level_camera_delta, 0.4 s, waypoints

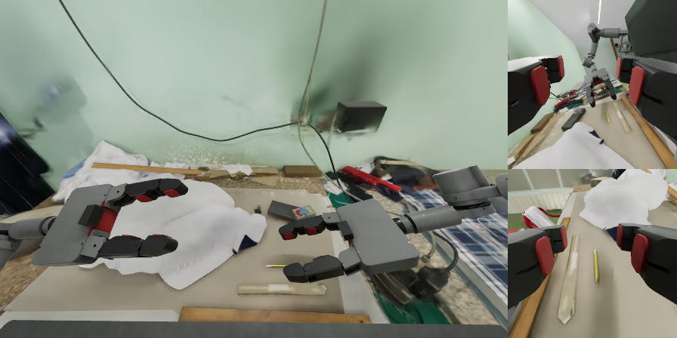R 98 492 276, -91 41 1, 3 3 100, 106. L -179 300 256, 98 -18 -3, 5 41 -91, 106. Base. Camera 597, 0 58 82, 100 0 0

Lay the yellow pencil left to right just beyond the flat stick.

R558455493502500496501 L500500500 B500500500
